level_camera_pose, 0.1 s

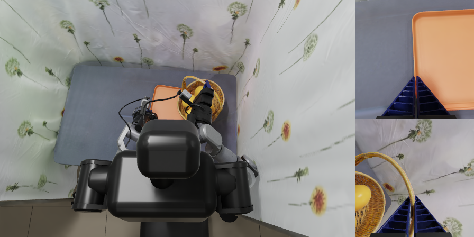R 124 974 477, 10 28 95, 38 -90 22, 9. L -159 1269 447, 14 70 70, 98 0 -20, 5. Camera 1289, 0 95 30, 100 0 0
R531743369510528595538410522009 L460817362514570570598500480005

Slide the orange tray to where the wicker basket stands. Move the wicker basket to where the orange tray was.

R531743369508528596538410523000 L468817359514570569598499481000
